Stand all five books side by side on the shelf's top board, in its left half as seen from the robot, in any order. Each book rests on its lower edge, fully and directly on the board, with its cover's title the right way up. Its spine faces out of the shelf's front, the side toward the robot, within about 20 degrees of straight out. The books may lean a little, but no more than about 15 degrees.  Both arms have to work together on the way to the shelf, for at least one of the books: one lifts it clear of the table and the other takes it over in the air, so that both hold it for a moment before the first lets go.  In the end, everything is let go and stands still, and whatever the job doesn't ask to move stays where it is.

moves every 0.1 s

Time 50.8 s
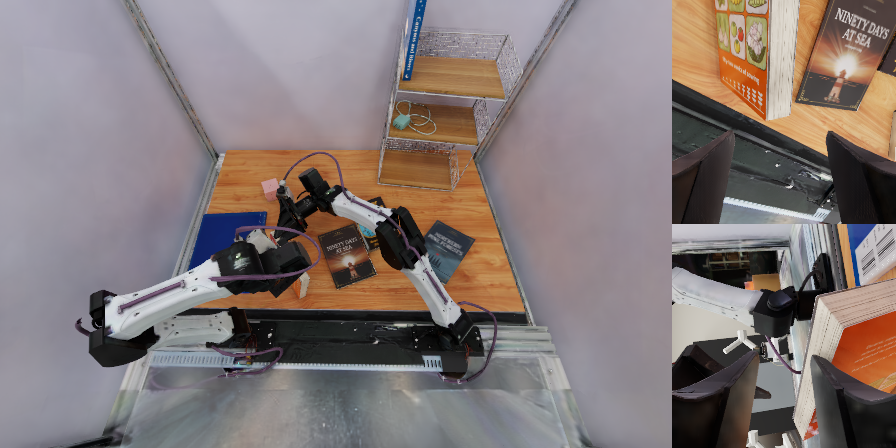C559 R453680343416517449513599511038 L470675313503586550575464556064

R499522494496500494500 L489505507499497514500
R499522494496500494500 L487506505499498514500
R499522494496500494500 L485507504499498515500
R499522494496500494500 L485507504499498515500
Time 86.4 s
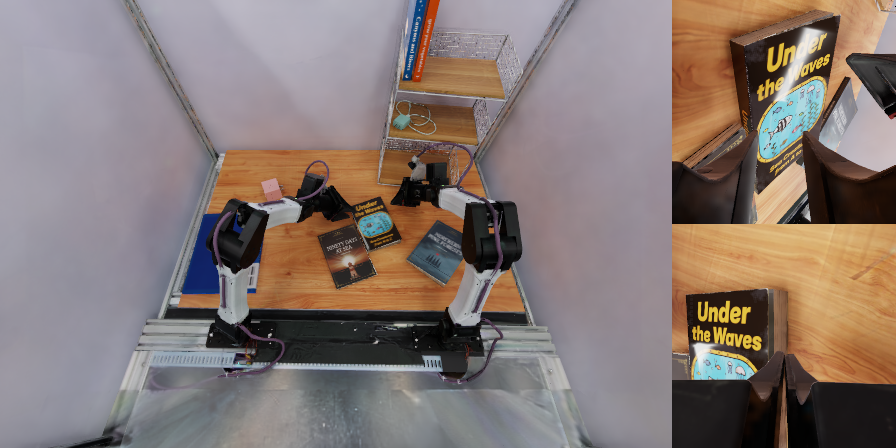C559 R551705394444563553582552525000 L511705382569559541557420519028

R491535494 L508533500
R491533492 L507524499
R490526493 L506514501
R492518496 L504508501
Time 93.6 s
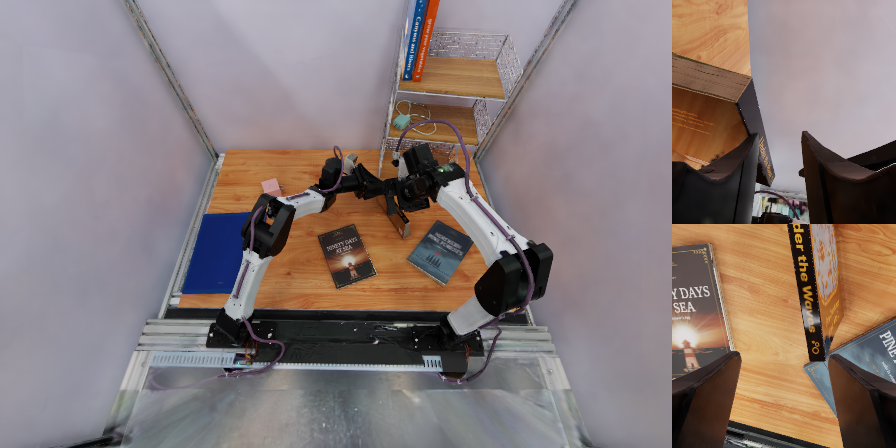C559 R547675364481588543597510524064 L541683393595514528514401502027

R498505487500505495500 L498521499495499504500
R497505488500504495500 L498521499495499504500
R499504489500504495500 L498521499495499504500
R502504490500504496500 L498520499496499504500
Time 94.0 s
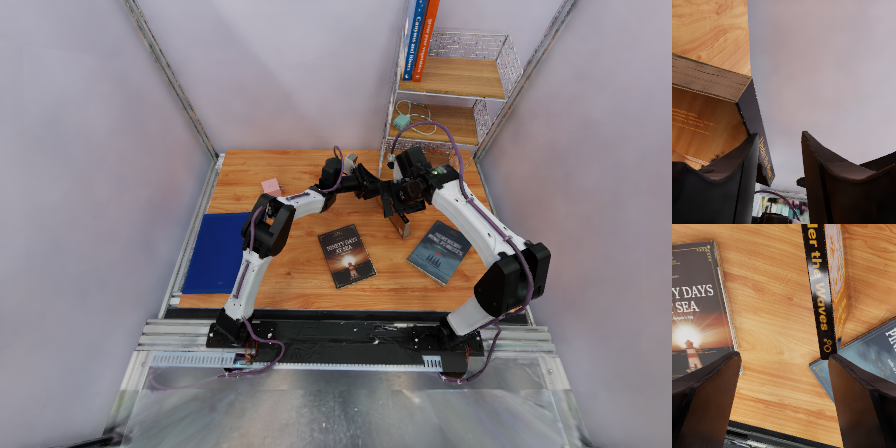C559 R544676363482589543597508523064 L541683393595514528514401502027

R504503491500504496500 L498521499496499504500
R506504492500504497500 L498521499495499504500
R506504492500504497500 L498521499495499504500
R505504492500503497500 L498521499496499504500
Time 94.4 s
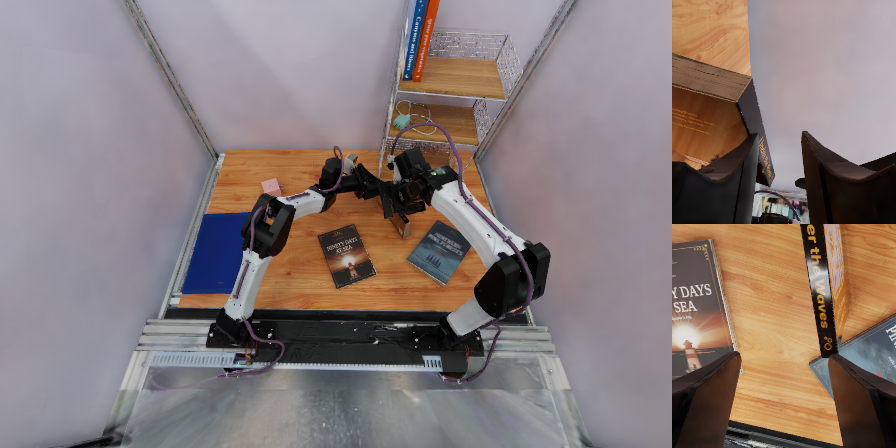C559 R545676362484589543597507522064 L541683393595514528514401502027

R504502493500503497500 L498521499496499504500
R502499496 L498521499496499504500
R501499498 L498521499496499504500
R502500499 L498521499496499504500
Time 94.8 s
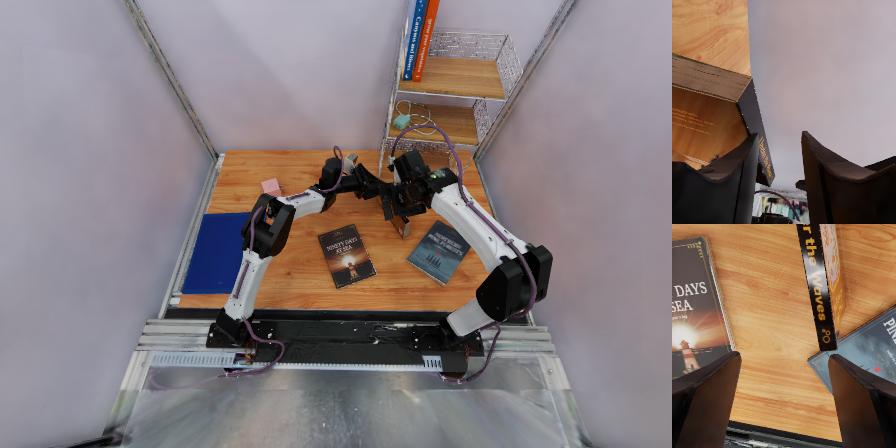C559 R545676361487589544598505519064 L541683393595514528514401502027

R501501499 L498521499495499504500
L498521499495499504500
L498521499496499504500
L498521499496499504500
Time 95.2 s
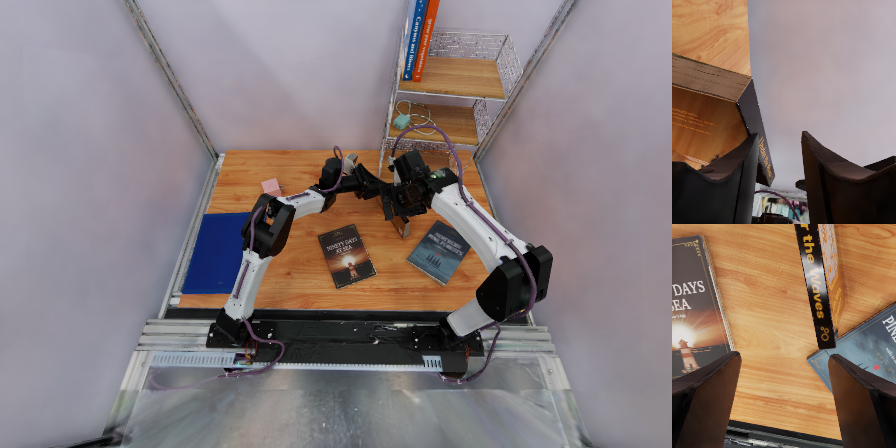C559 R546676360488589543598504519064 L541683393595514528514401502027

L498521499496499504500
L498521499495499504500
R510503505502492497491 L501520501495499504500
R520505510505485494491 L505520503496499504500
R527507514506480492493 L505520502495499504500
R528505518508479492500 L503520501495498505500
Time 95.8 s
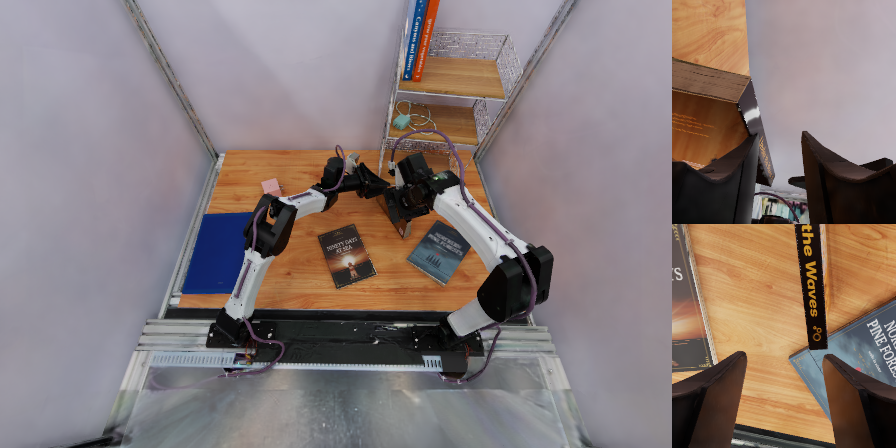C559 R551679360489590542596498529056 L543683394595514527514401502027

R519502520508482495500 L500520500495498505500
R509502518507486497500 L499520500495498505500
R502503516506490499500 L498520499495499505500
R499505514505494501500 L498520499495499505500
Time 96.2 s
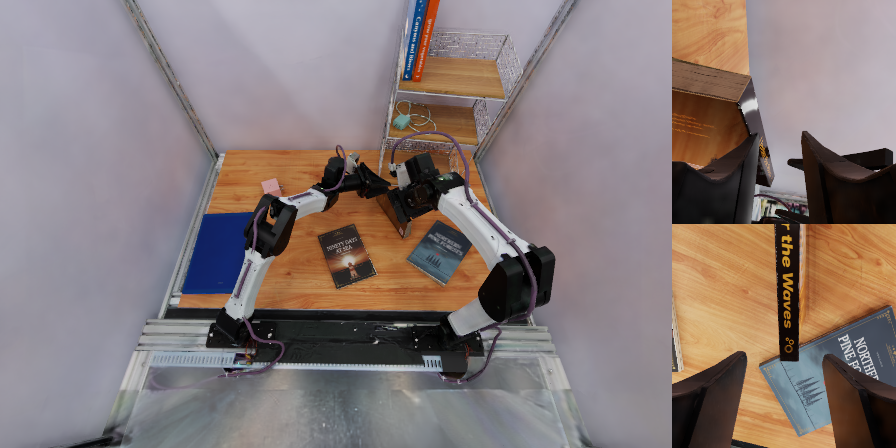C559 R555680363488589544592493539056 L543683394595514528514401503027

R499511514503496501500 L498520499495499505500
R498516515503497502500 L498521499496499504500
R498524518502498502500 L498520499496499504500
R498533520 L498520499496499504500
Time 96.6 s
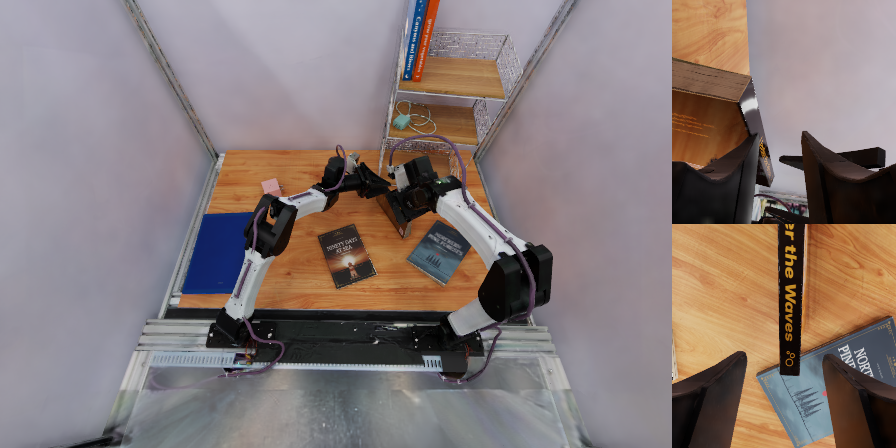C559 R554684365487588545591492541056 L543683394595515528514401503027

R498535520 L498520499496499504500
R498534520 L498520499496499504500
R498523518503499502500 L498520499496499504500
R498514516503499502500 L498520499496499504500
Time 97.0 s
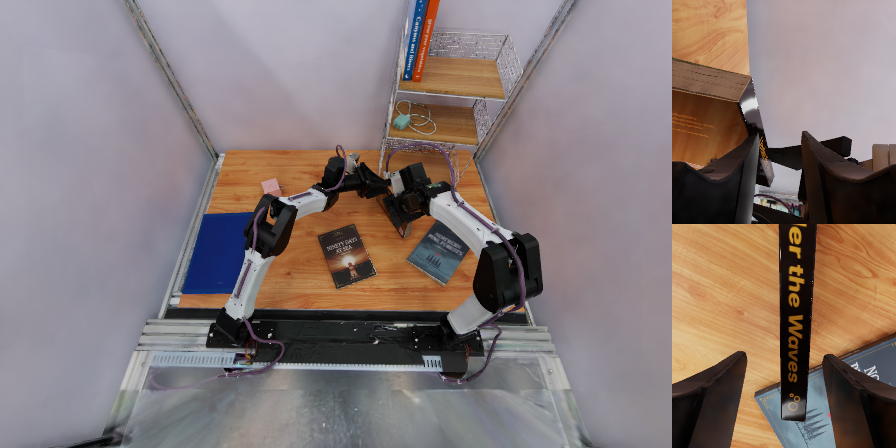C559 R553693367487589544591492541056 L543683394595515528514401503027

R499508514503499502500 L498520499496499504500
R500506512 L497520499496499504500
R501506509501499501460 L498520499496499504500
R501507508500499501460 L498520499496499504500
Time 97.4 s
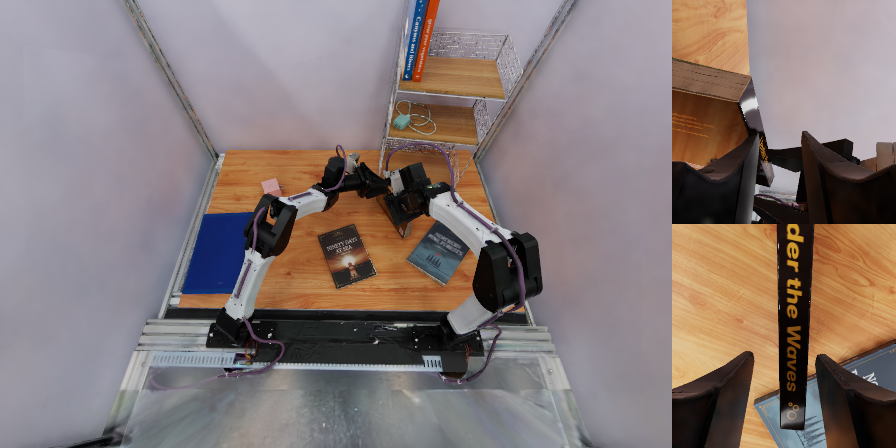C559 R553693369487588547591492541031 L543683394595515528514401503027

R501507507500499501460 L498520499496499504500
R499507506500499501482 L498520499496499504500
R497506505500499501485 L497520499496499504500
R498507505500499501486 L497520499496499504500
R498507505500499501486 L497520499496499504500
R497507505 L496514498496499504500
R498507505 L494508498496499504500
R498505504 L489497495496499504500
R498503504 L484486493496499504500
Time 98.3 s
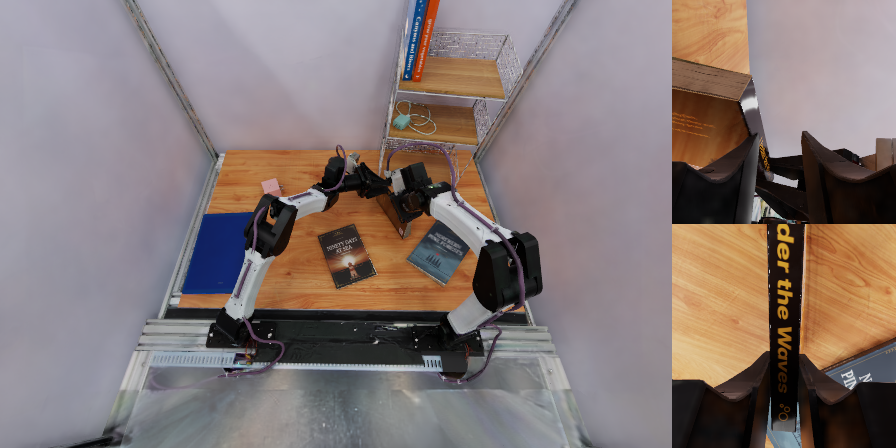C559 R554693369487588547591491541016 L543683394595515528515401504027

R499494502 L474480487496499504500
R500484499 L467477479497500503500
R502472496501499502490 L459473476
R503459492502500502490 L456464477504501498500
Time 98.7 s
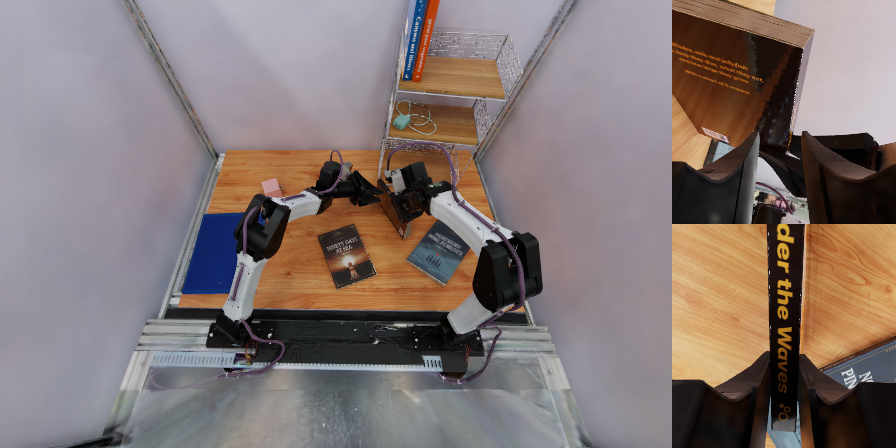C559 R554692368487588545591492541016 L535689387592528527524404517027

R504448488507501502490 L460449480510502495500
R505438487513503503490 L466440482513503493500
R504429489520504505490 L477441486514503492500
R503426492525505506490 L486450489513504492500
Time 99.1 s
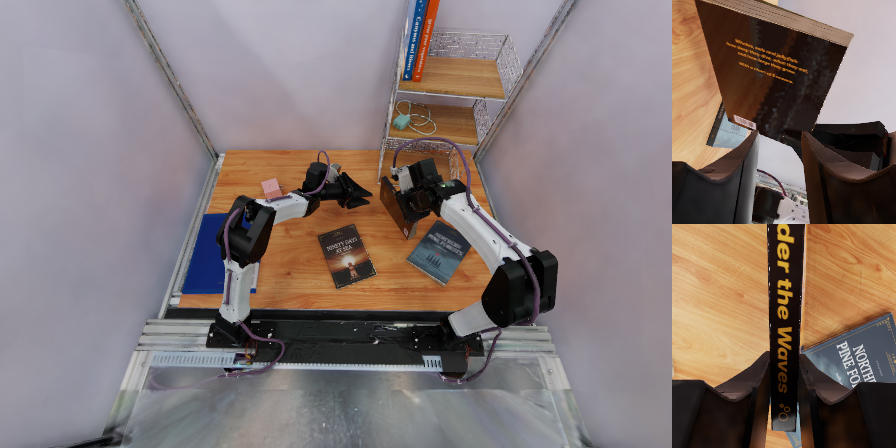C559 R556683363486587547591492541016 L527685384592529528524405518027

R504431493525507506490 L492458493512503493500
R504438492524508505490 L494462496512503493500
R502441494523508505490 L494461497512503493500
R503440495524508505490 L494460497513503493500
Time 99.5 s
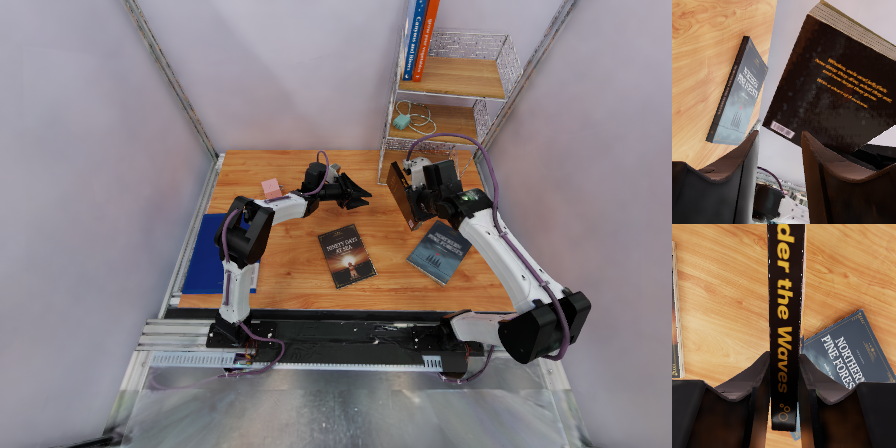C559 R557668359486576563593489535016 L526684383592529528524405518027

R504437498526508505490 L494460497513503493500
R505434500527509506490 L495461498512502493500
R505432503528509506490 L497465500511502494500
R505429506529510507490 L499475500508501496500
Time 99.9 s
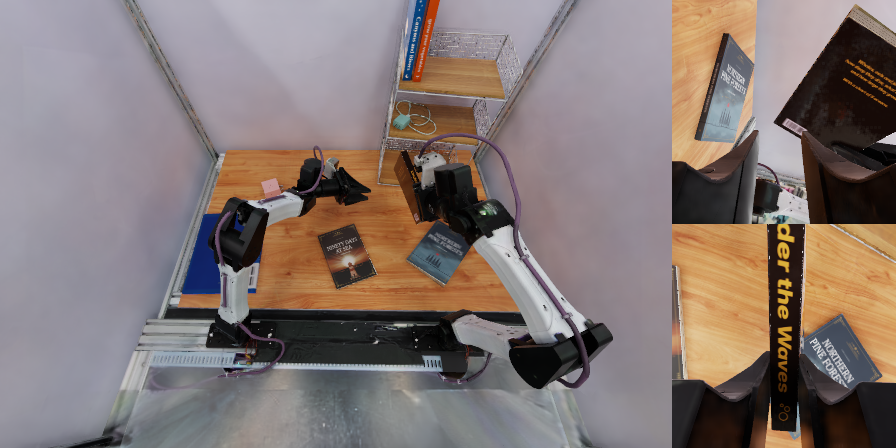C559 R559655356489565575595485527016 L525675382594521528519402509027

R505425510531510508490 L500490500504501498500
R505419512534510509490 L501502501
R503427513530508508490 L501506502
R503422514532508509490 L500507502
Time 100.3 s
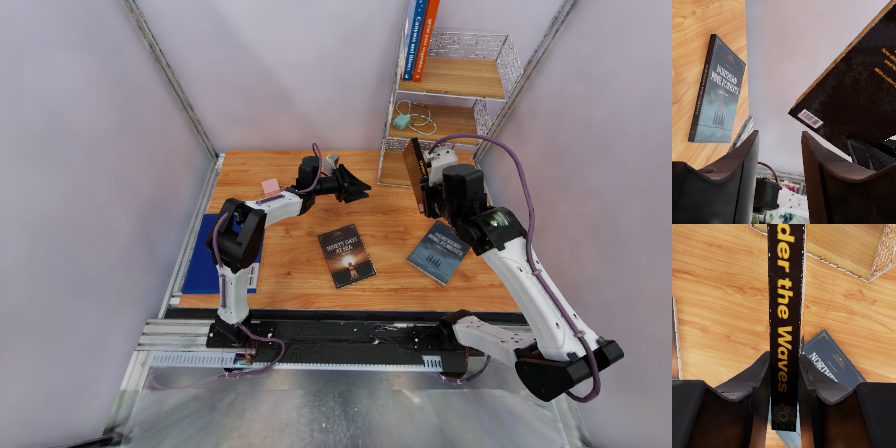C559 R561647356492554584596483520016 L525672382594518527518402505027

R503418515533508509490 L500507502
R502425514529507509490 L500506502
R504416514532508510490 L500506502
R503423511529506509490 L500506502
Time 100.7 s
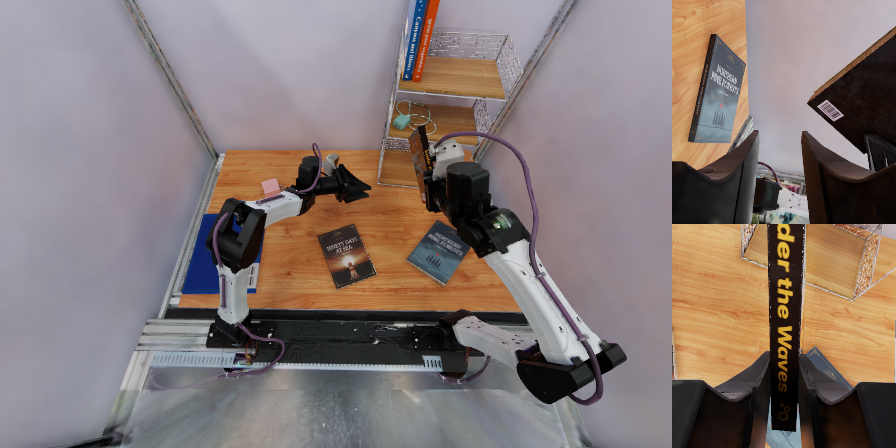C559 R562639359495544590597482514016 L525672382594518527518402505027

R505416512532507510490 L500506502
R503423508529505509490 L500506502
R504415510532506510490 L500506501
R504421507529505509490 L501505501
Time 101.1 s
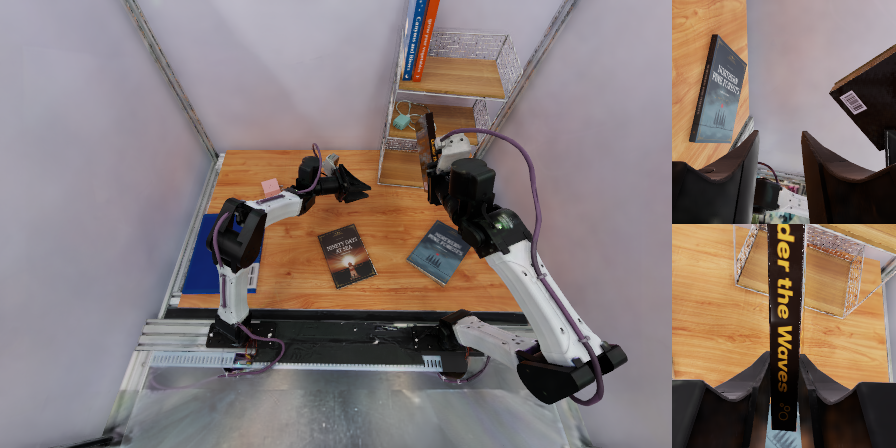C559 R562633362498534594598483508016 L525673382594519527518402506027

R503427505527504509490 L501504501
R505420507529505509490 L501502501
R504427505527505508490
R506417509531506509490
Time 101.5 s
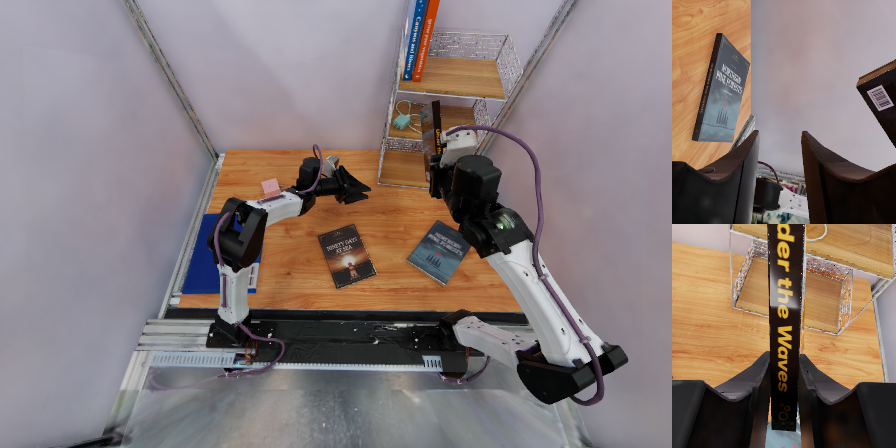C559 R563627364500526597599484505016 L525674382594520527519402507027

R506423507529505508490 L501497501
R507416510531506509490 L501497501
R506424507528505508490 L501497501
R508418512530506509490 L500497501
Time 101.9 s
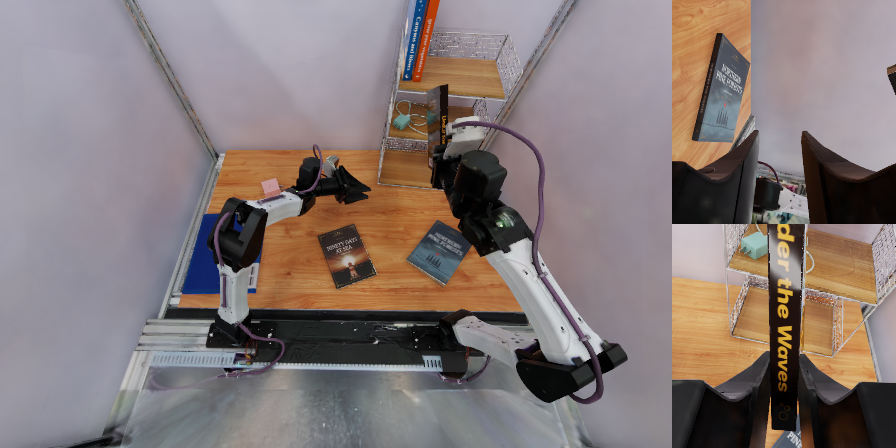C559 R563621367501516599599485501016 L525674382594520527519402507027

R507426508527505508490 L501497501
R509419511530506509490 L501498501
R510426506527506509490 L500498500
R512418509531507509490
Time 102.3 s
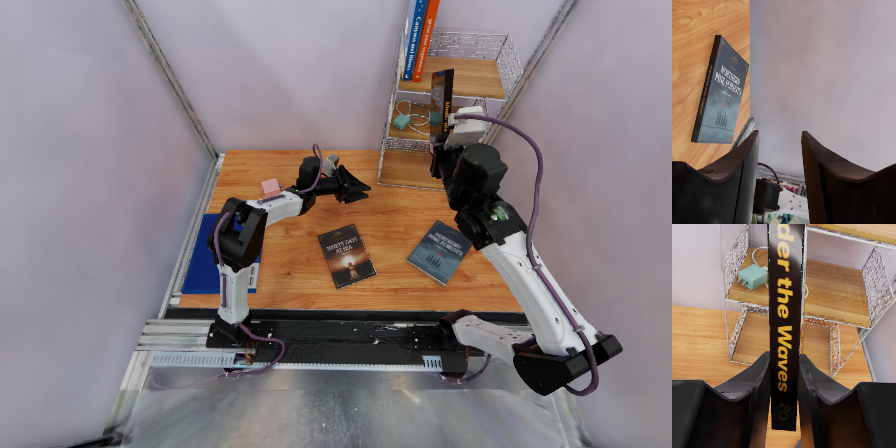C559 R563614372503506600599487497016 L525674382594520528518402507027

R512424504528506509490
R512418508531507509490
R512425503527506509490
R513420508529506509490
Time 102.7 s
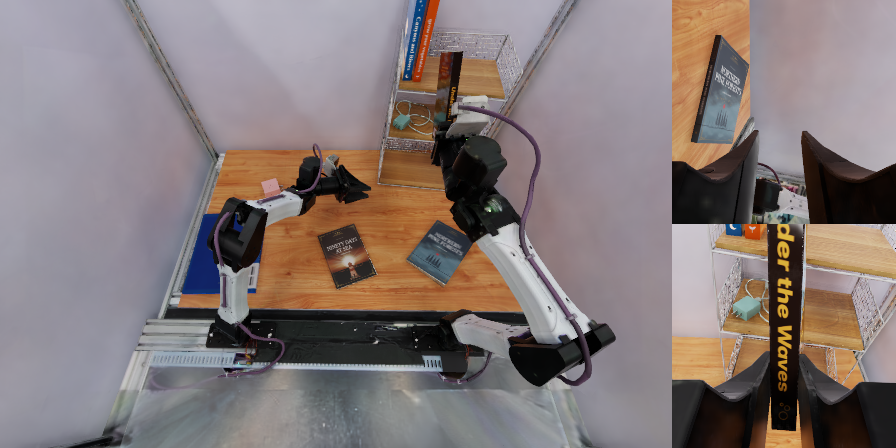C559 R564608377507496600599489492016 L525674382594520528518402507027

R512427502526505508490
R513422506529505508490
R513426510527504508490
R513427514525503507490
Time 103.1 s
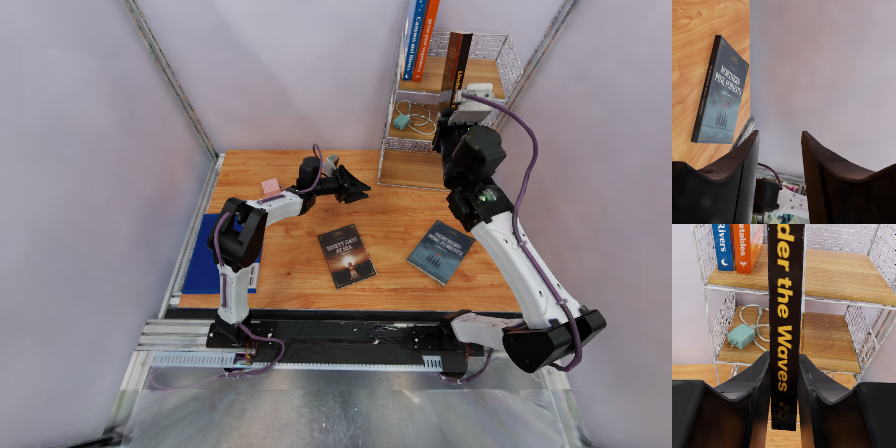C559 R566602383511487599599492487016 L525674382594520528518402507027

R513431514523503507490
R509437503521501506490
R505441499520499506490
R504442497519498505490
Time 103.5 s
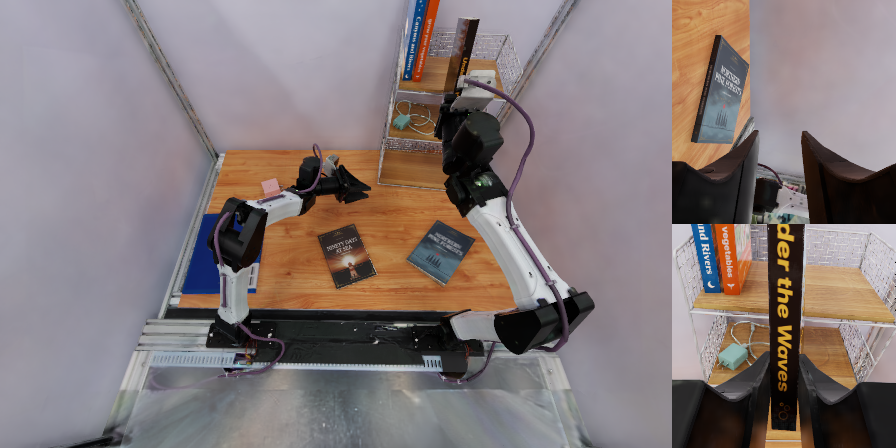C559 R568600390514485598599493484016 L525674382594520528518402507027

R505441498519499505490
R505443498518499505490
R504445497518499505490
R504446496518498505490
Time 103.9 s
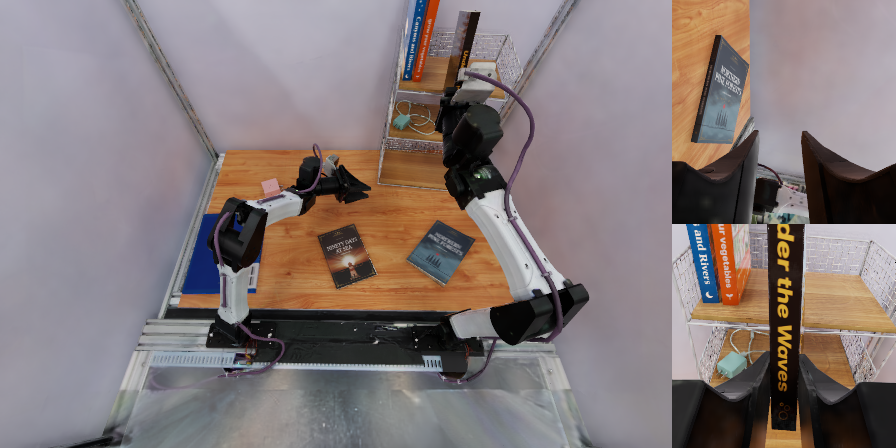C559 R568598393515484598599493484016 L525674382594520528518402507027

R504446496518498505490
R505445495518499505490
R504445492518499506490
R503445489518499506490
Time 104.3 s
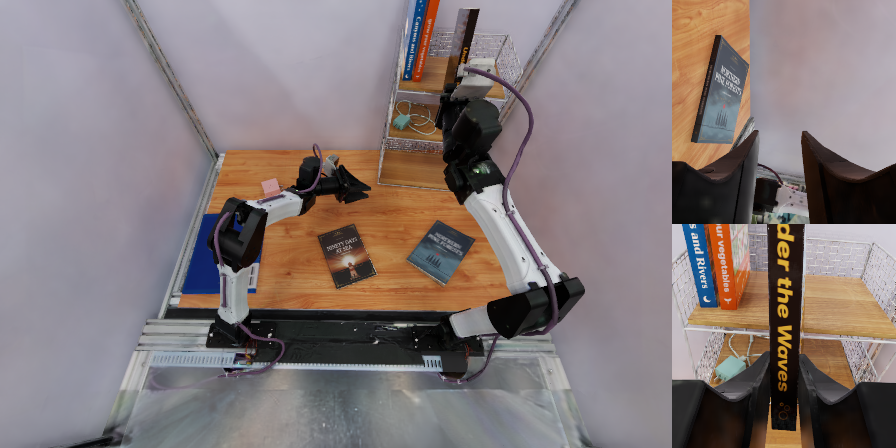C559 R569598396515484598598493484016 L525674382594520528518402507027

R503446487518499506490
R503446487518499506490
R503447487518499506490
R503447487518499506490
